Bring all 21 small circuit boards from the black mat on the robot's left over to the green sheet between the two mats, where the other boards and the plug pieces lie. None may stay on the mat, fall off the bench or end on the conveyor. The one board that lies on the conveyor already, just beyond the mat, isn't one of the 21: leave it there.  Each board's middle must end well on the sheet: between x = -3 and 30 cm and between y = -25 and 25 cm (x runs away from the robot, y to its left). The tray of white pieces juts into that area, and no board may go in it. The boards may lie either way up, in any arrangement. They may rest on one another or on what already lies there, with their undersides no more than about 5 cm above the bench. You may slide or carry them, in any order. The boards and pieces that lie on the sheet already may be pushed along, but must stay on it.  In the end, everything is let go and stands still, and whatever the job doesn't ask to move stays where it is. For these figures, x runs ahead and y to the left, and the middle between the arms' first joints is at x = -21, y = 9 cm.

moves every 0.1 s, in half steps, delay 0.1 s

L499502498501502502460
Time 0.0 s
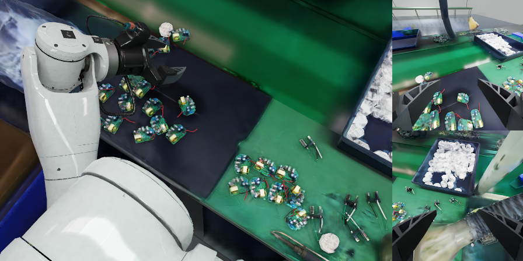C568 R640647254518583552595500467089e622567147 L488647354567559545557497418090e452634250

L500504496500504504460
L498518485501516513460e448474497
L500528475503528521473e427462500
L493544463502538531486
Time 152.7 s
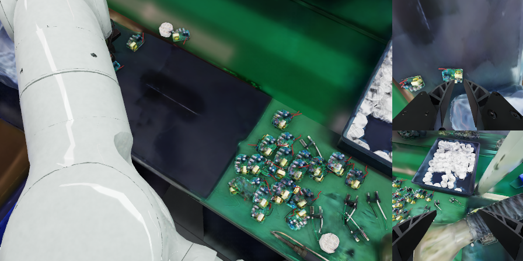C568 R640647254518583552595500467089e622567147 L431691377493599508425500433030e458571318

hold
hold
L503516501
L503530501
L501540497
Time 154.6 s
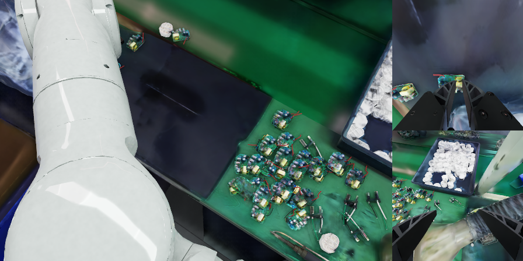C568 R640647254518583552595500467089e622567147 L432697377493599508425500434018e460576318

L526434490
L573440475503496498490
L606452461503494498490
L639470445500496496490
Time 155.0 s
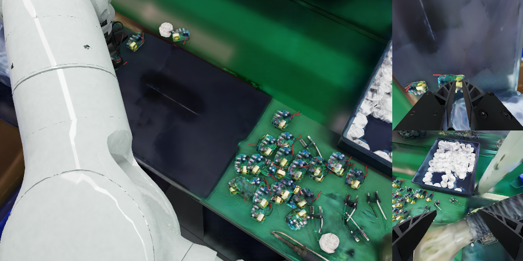C568 R640647254518583552595500467089e622567147 L443688370491599507428499431018e461560318

L644482446500496496490
L643494435498496497490
L644496437499496498490
L642498434
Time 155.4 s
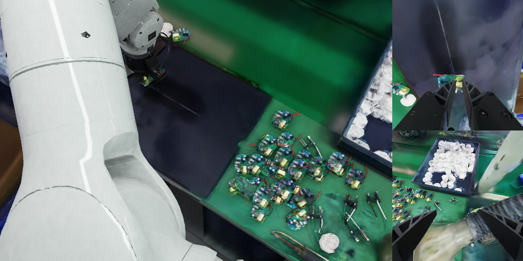C568 R640647254518583552595500467089e622567147 L471686359492599508431500428018e469549318

L643498433499498498490
L641498432499496498490
L641500432499496498490
L640502430
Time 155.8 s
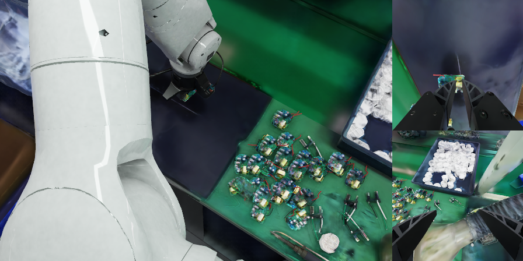C568 R640647254518583552595500467089e622567147 L502685345492599508434501425018e483547318

L639502428497498499490
L637502429498496501490
L639504428500498500490
L640504430499498498490e572532494
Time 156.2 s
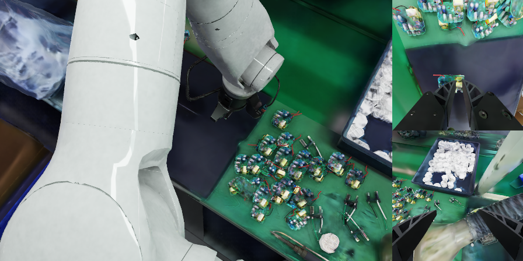C568 R640647254518583552595500467089e622567147 L526685333491599507437500422018e495549317

L638504431499496498490e574536488
L638504431
L641504428497498499490
L639504428497496499490
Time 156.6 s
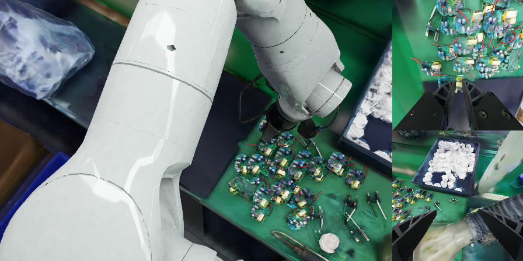C568 R640647254518583552595500467089e622567147 L554685320491599507440500420018e511556313

L640504430499496498490
L639504428500496500490
L641504428500496500490
L636512428499496498490
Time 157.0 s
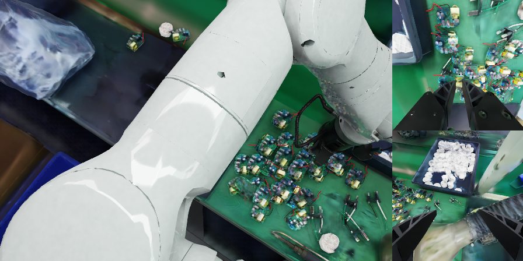C568 R640647254518583552595500467089e622567147 L581685307491599507443500418018e529565302

L633518430
L601528443499498498490
L573536459
L532540480
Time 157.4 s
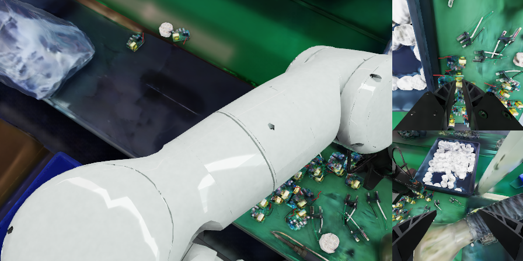C568 R640647254518583552595500467089e622567147 L602689297491599506445500417018e542577287

L513540486
L500532496
L499524498
L499512498
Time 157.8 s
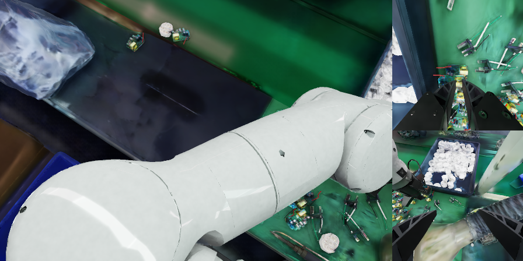C568 R640647254518583552595500467089e622567147 L604695295492599506445500417018e544585281

L499506498
hold
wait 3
L498500501500498500514
L500498500500498500513
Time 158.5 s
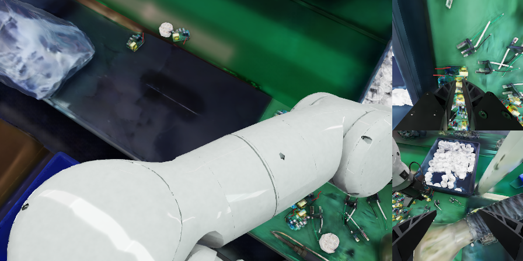C568 R640647254518583552595500467089e622567147 L604695295492599506445500417024e544586280

L500492500500498500511
L499486503
L485478513
L473470525
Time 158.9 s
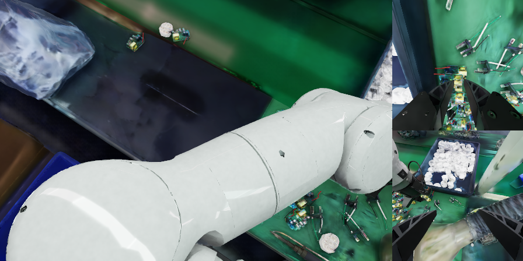C568 R640647254518583552595500467089e622567147 L603693295492599506445500417030e542582284

L435470553505498502500
L404474575507498501500
L380482588505498502500e419440601
L372488595505498502500e414450588
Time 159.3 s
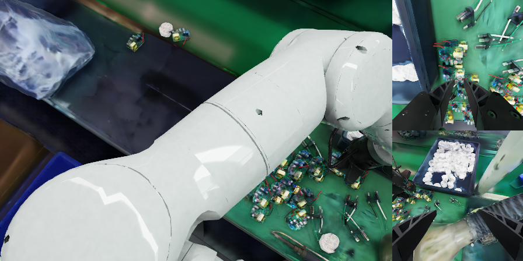C568 R640647254518583552595500467089e622567147 L586689307491599510445503417030e533571299

L369496593505498502500
L368496595508498502500
L367496594508496502500
L367496594505496502500
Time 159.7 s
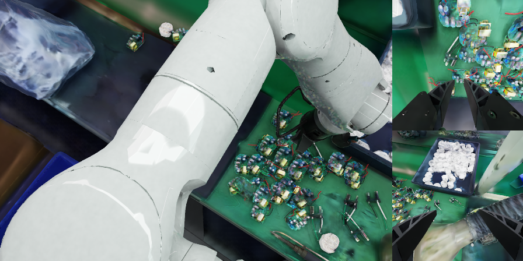C568 R640647254518583552595500467089e622567147 L560689325490598514445506417030e516563312

L367496594505496502500
L365496595508496502500
L368496591508498502500
L368496591508498502500
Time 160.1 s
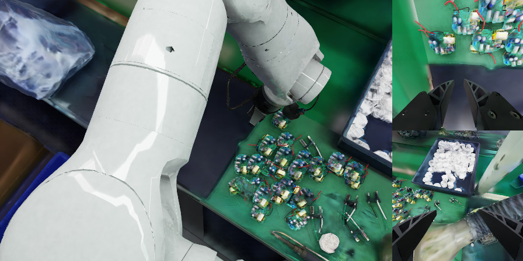C568 R640647254518583552595500467089e622567147 L534689344489598519445509417030e500558318

L366496592507496501500
L366496592507496501500
L366496592508496502500
L368496591508496502500
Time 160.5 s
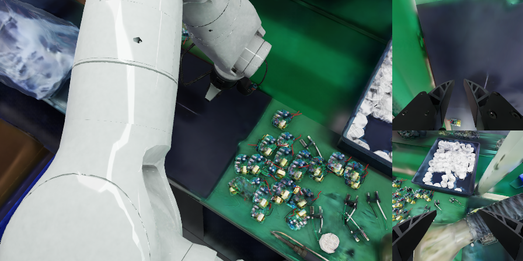C568 R640647254518583552595500467089e622567147 L508689362488597523445513418030e487556320

L366498592508496502500
L364498593508496502500
L364500588508496502500
L361502588508496502500
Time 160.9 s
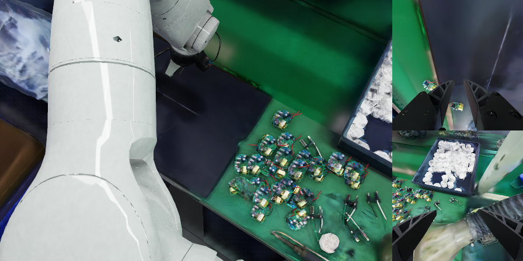C568 R640647254518583552595500467089e622567147 L482689381487595528445517418030e477560321

L362506585506496503500
L362508585506496503500
L384510570506498503500
L403512552505498504500
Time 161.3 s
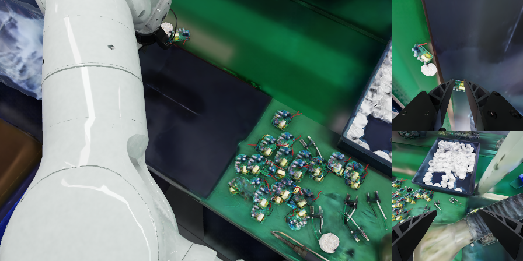C568 R640647254518583552595500467089e622567147 L457689398486593533446520418030e470569321

L447510528
L471508510
L494506501
L497502499
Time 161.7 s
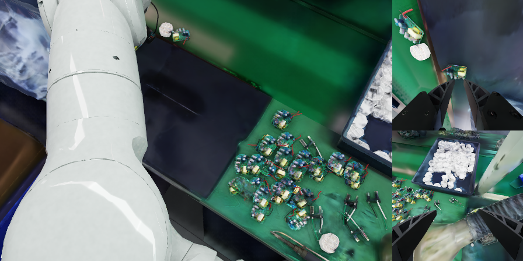C568 R640647254518583552595500467089e622567147 L450690402484593533446520418030e469576320

hold
hold
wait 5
L499516503503502505500
L498532504503506510500
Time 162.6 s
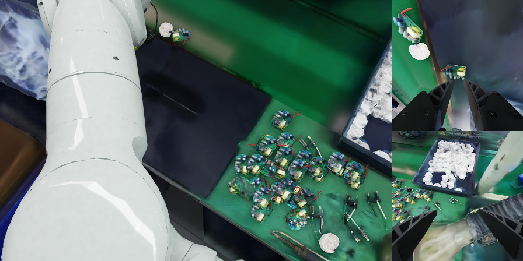C568 R640647254518583552595500467089e622567147 L449691402483592535446521419030e469578320

L502544496500506509500
L502544495
L502530496
L500520496
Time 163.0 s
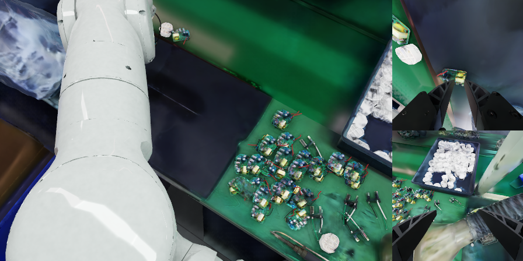C568 R640647254518583552595500467089e622567147 L449698402481592535443519420030e471584319

L502510499
L502506496
L503502498
hold
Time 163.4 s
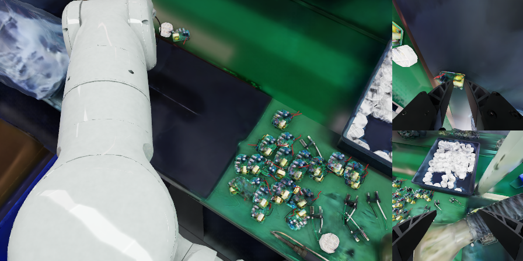C568 R640647254518583552595500467089e622567147 L449699402481592535443519420030e471586319

hold
hold
L502500499498502501470
L502498499498500501470
